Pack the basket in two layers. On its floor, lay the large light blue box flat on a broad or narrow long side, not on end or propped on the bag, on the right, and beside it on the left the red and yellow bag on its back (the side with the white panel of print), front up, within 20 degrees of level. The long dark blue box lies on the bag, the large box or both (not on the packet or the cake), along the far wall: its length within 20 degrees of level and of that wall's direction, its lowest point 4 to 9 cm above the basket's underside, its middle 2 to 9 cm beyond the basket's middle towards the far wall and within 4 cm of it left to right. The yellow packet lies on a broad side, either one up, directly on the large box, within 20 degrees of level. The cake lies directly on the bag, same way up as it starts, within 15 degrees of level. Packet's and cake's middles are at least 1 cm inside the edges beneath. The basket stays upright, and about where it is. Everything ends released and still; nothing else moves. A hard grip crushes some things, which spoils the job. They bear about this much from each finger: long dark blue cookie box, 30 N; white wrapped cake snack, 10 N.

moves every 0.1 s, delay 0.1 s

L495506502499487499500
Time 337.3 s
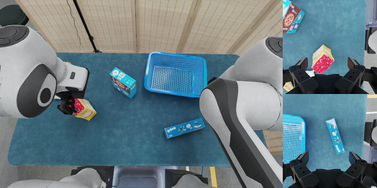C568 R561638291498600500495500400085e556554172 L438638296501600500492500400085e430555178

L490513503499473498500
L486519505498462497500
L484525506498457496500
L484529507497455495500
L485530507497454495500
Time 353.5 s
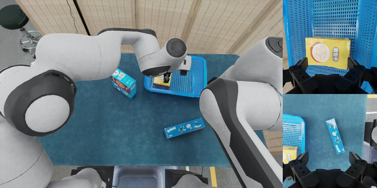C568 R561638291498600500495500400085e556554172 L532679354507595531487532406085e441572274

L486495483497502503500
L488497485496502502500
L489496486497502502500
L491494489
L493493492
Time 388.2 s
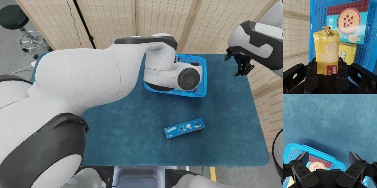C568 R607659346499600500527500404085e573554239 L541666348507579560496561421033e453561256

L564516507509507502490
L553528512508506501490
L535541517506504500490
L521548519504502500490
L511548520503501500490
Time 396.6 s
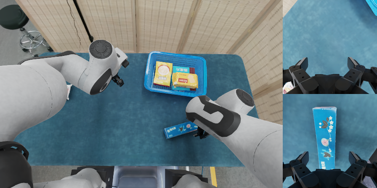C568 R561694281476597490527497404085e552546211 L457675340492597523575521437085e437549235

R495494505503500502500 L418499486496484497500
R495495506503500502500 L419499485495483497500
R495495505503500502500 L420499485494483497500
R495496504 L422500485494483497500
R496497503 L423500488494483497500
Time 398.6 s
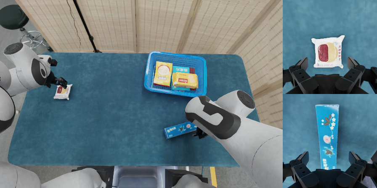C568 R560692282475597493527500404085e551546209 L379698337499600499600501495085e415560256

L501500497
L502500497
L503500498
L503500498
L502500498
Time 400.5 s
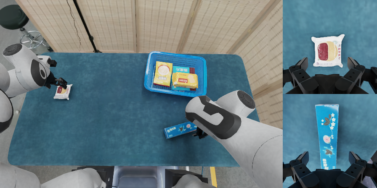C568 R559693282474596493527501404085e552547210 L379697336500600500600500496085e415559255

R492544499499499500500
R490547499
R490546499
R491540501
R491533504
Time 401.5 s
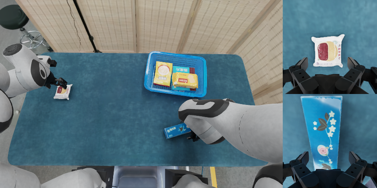C568 R557709280473596492527500404085e559549230 L379697336500600500600500496085e415559255

R496508505
R496508504500499499462
R497507502500500499462
R499505501499500499462
R500502501500500500478
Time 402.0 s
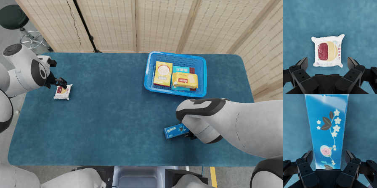C568 R556710281475596493528500404060e560550232 L379697336500600500600500496085e415559255

R501500501500500500494
R500500500
hold
R500499500
R500498499
R500497499
R500496499
R500495498
R501494498
R501494498
R501494498
R501494498
R501494498
R501494498
R501494498
R501494498
R501494498
R501494498
R501494498
R501479498
R501464499
R502442499
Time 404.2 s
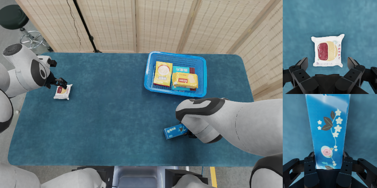C568 R556710281474596492529500404046e559550231 L379697336500600500600500496085e415559255

R504426499
R506439496502501498500
R508459493502502497500
R509481489501502496500
R508497488499501497500
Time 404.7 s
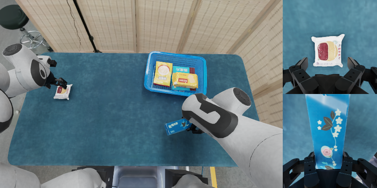C568 R555690283473596494529502404046e551546209 L379697336500600500600500496085e415559255

R507503490
R506503493
R505501497
R503500499
hold
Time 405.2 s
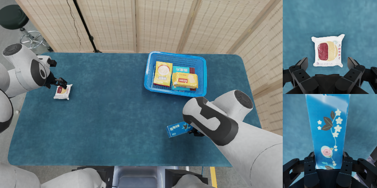C568 R556691281475596493528500404046e550547205 L379697336500600500600500496085e415559255

hold
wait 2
R498483516500502500500
R497466531500504500500
R495456549501506500500
R494451561502508500500
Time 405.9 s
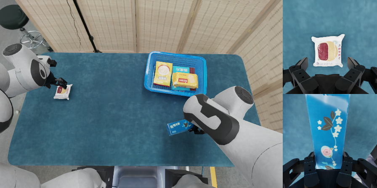C568 R556687284475596492526499403046e550547206 L379697336500600500600500496085e415559255

R492461568501508501500
R491473571500509501500
R489488574499509502500
R488500578498509502500
R487508581497509503500
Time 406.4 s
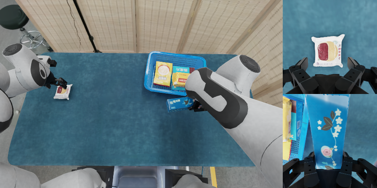C568 R555671310477597499513502401046e552547212 L379698336500600500600500496085e415559255

R487510584498509504500
R486510587499509504500
R486509588500509503500
R485508588500509503500
R483507588500509503500
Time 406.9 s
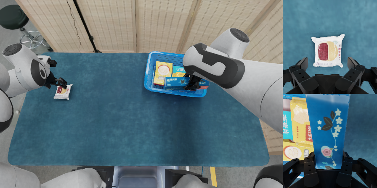C568 R553671334476597499501500400046e560550232 L379698336500600500600500496085e415559255

R481506587500509503500
R480506586500509503500
R482514579499508503500
R483523572499507503500
R486537553499505502500
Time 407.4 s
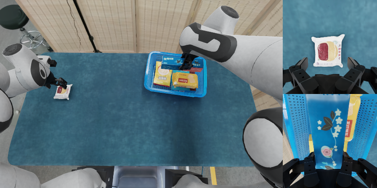C568 R550671362476597504488501401046e566559251 L379698336500600500600500496085e415559255

R487548537499503502500
R488552522
R489551515
R489542512
R489534511
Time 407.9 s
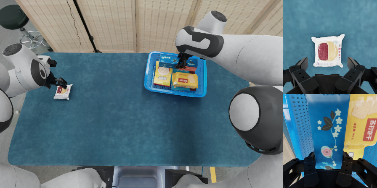C568 R550686370474597503484498401046e568569263 L379698336500600500600500496085e415559255

R490521511
R490512511
R490507511
R490505510
R490506510
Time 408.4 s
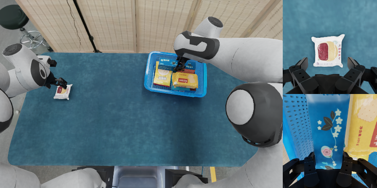C568 R549691371474597503484498401046e569572266 L379698336500600500600500496085e415559255

R491506508
R494506506501499501513
R497505503500499501513
R500502502500500501513
hold
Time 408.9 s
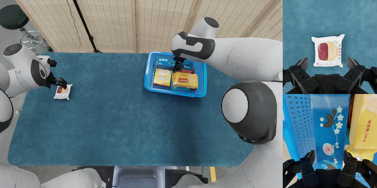C568 R547693373474597504485500401059e568574268 L379698336500600500600500496085e415559255

hold
R500499498
R500499498
R500499498
R500499498
R500499498
R500489498
R500479498
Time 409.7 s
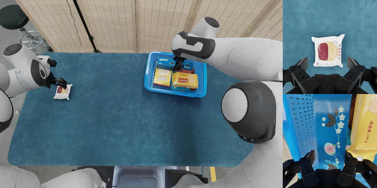C568 R547693374474597504485500401060e568574268 L379698336500600500600500496085e415559255

R500464497
R500452496
R499441495
R499435493
R499451492
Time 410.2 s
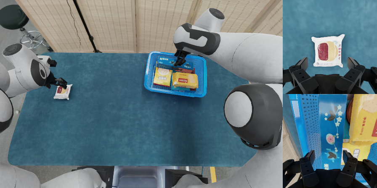C568 R547682375474596505485501401060e567571265 L379698336500600500600500496085e415559255

R499470492
R499488492
R499499492
R498502492
R498502493
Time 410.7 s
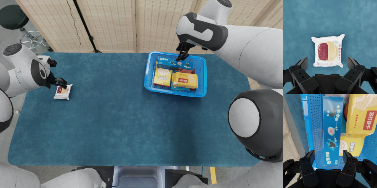C568 R548671375474596505486502401060e566566261 L379698336500600500600500496085e415559255

R498501494
R498499496
R499498497
R500498498
R500498499
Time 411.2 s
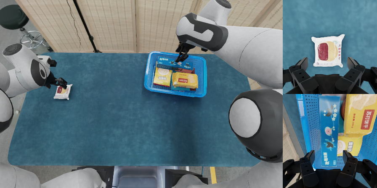C568 R547672373473596504485500401060e566566261 L379698336500600500600500496085e415559255

R501498499
R501498499
R501498499
R501498499
hold
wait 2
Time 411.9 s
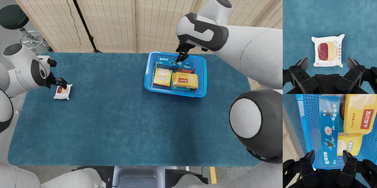C568 R547672373473596504485500401060e566566260 L379698336500600500600500496085e415559255

hold
hold
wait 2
R511499490500500498525 L500507500
R521496479500500497525 L500515500
R531494469500500496524 L500522500
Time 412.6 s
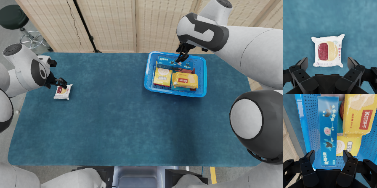C568 R548672372474596503484499401067e566565259 L379698336500600500600500496085e414560255

R527494473500499496511 L500520501
R528493471501498496500 L500521501
R528493470501497496500 L499521502
R531494467501497496500 L499521503
R525495475502497496500 L499516503
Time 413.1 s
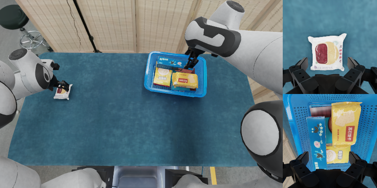C568 R558669362477597502482498402085e567560252 L379705335500600499600500496085e413562259

R527495474502497496500 L499516504
R528494473502497496500 L498515504
R532494470502497495500 L498516505
R526495477502497496500 L498513504
R527494476502497496500 L498512504
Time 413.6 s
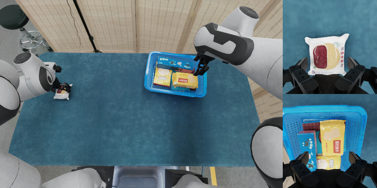C568 R568668351481598501482497402085e566555243 L380710335500600499600500496085e412565262

R529494475502497495500 L499511504
R533493471502497495500 L499511504
R527495477502497495500 L499508504
R528494476502497495500 L498506504
R530493474502497495500 L498503504
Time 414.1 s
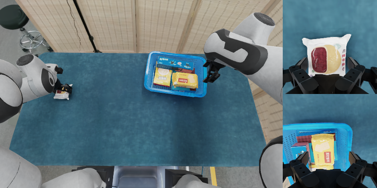C568 R578666340484599500482497402085e565551235 L380714335500600499600500496085e411567264

R533493471502496494500 L498502504
R527494478502496495500 L499501504
R528493476502496495500 L499502504
R530492475502496495500 L499502503
R534492471502496494500 L500502502
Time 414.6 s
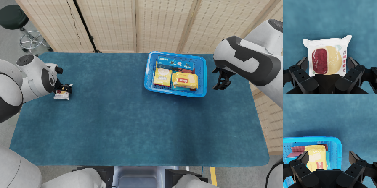C568 R587664330488599499482497402085e563549228 L379714336500600499600500496085e411567264

R528493478502497495500
R528493476502497495500
R529492475502497495500
R534492471502496494500
R528493478502496495500
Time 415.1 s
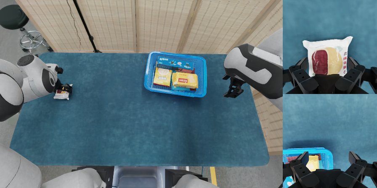C568 R597662320493600499482498402085e562547221 L379715336500600500600500496085e411568265

R529492477502496495500
R530492476502496495500
R531492475501496494500
R530492476502496495500
R527492479502497496500
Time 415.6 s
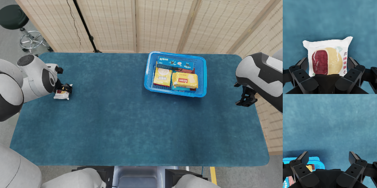C568 R609660308497600498482498402085e560547214 L379715336500600500600500496085e411568265

R518493487502496497500 L500499500500499500481
R512495494502496498500 L500499500500499500481
R506497500501496498500 L500499500500499500481
R505498502501496498500 L500499500500499500495
R505498503501496498500
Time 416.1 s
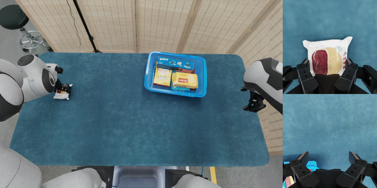C568 R612659304498600499482499402085e559546211 L379714336500600500600500496066e411568265

R505498503501496498500
R504498503501497498500
R503498503
R502498503
R501498502
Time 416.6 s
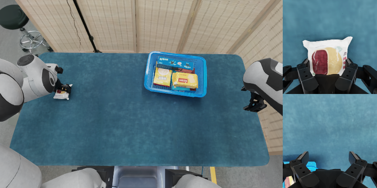C568 R613659305500600499485499401085e559546211 L379714336499600500600501496065e411568265

R501499501
R500499501 L501485499
L501473499
L501470499
L502465498
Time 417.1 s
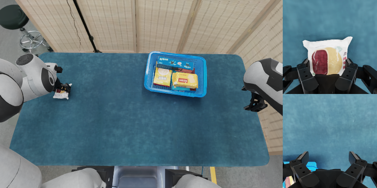C568 R613658305500600500485500401085e559546211 L379712337499600500600501497065e411567264

L502466496
L503470495
L503475493
L504480492
L504484492
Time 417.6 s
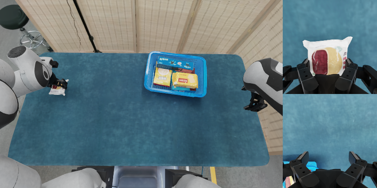C568 R613658305500600500485500401085e559546211 L378702338499600501600501497065e414562259

L504486491
L504486491
L504486491
L504485491
L504488491
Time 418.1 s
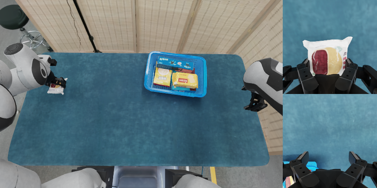C568 R613658305500600500485500401085e559546211 L378698338499600501600501497065e415560257

L504491491
L504494491
L504496491
L503496493
L502497495
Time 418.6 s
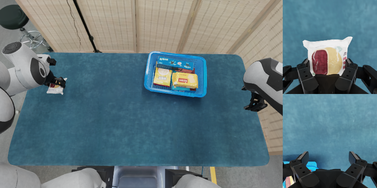C568 R613658305500600500485500401085e559546211 L379696337499600500600501497065e415559255

L501497498
hold
hold
hold
L499502501
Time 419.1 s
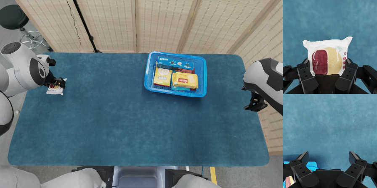C568 R613658305500600500485500401085e559546211 L379695336500600500600500497065e416558254

L499502501
L499502501
L499502501
L499502501
L499502501
L499502501
L500502501
L500502501
L500502501
L500501501
L500501502
hold
L499500502
L499500502
L521491505
L543483507500501500500
L564476509
L577470508500501500500
L581470504
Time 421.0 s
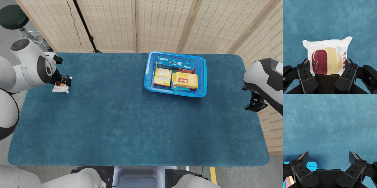C568 R613658305500600500485500401085e559546211 L390694340500600499600500495065e419558254

L579473499
L576478496500500501500
L574483495
L573487496500500501500
L572488498
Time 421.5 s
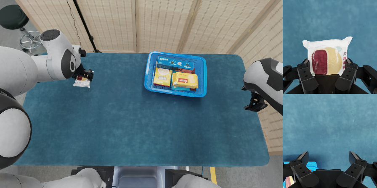C568 R613658305500600500485500401085e559546211 L422687344501600500600499493065e429554250

L572488499500501502500
L571488500
L571486503
L570486506500501503500
L569487509500501503500
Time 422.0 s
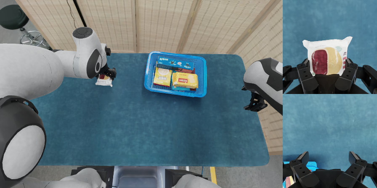C568 R613658305500600500485500401085e559546211 L452684344503600500600497491065e436554249

L568490511500501503500
L568493513500501503500
L569496514500501503500
L570496515500501504500
L571496515500501504500
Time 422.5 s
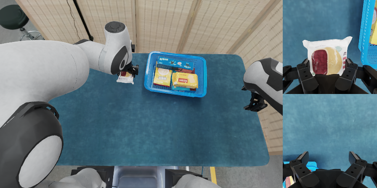C568 R613658305500600500485500401085e559546211 L481680346503600500599497488065e443556252

L571495516500500503500
L571495517500500503500
L571495518501500503500
L571495519501501503500
L565505519501500503500
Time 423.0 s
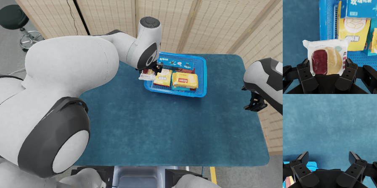C568 R613658305500600500485500401085e559546211 L511678349503600499599497486065e452563259

L559514518501500503500
L538530517501499503500
L520541515501499503500
L505547513501498503500
L497546513503498503500
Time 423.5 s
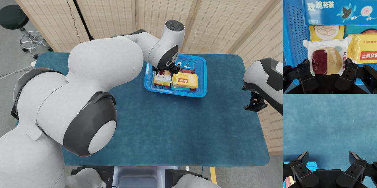C568 R613658305500600500485500401085e559546211 L530686350502600497599497484065e461573267

L496537513504498503500
L497528511504499502500
L499513510504499502500
L499503510504499502500
L499499510504499502500
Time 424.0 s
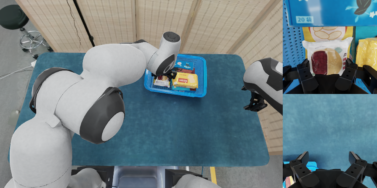C568 R613658305500600500485500401085e559546211 L529700351502600496599498484065e463579272

L498499510504499502500
L498499510504499502500
L498499509504499502500
L498500508503499502515
L499500505502499501515
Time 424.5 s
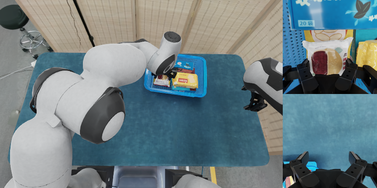C568 R613658305500600500485500401085e559546211 L529699353501600499599499484065e463580273

L500500503501499501514
hold
hold
hold
hold
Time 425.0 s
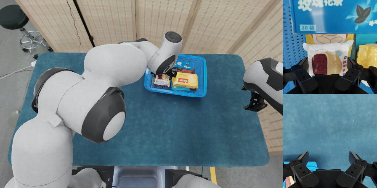C568 R613658305500600500485500401085e559546211 L529700354500600500599500485080e464580273

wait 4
L499489499
L499479499
L499465498
L498453497
L498442495
L499437493
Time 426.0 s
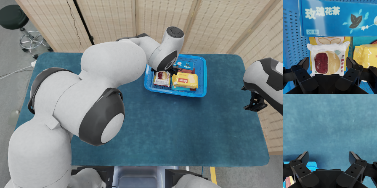C568 R613658305500600500485500401085e559546211 L529692356499600501599501486080e463578271

L500453491
L501471490497501498500
L502489489497501497500
L502499489496500497500
L502502489496500497500
